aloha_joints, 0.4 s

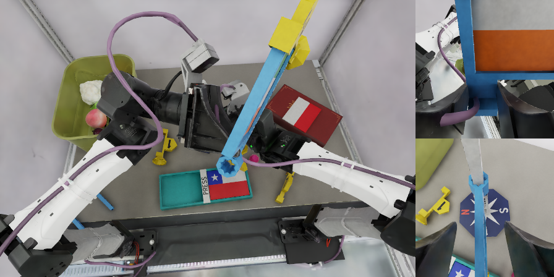R joints 47 78 58 -3 17 11, 326 -31 237, 82 44 -38, 44 -89 -7, 69. L joints -42 79 79 28 71 -72, 120 -24 486, -41 -90 16, -58 39 71, 38. Camera -33 32 816, 45 -3 -89, -7 -100 -1
[-0.730, 1.376, 1.377, 0.493, 1.242, -1.264, 0.43, 0.813, 1.354, 1.020, -0.060, 0.305, 0.186, 0.78]

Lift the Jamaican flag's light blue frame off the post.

[-0.743, 1.358, 1.393, 0.465, 1.196, -1.270, 0.00, 0.836, 1.387, 1.015, -0.083, 0.332, 0.150, 0.79]
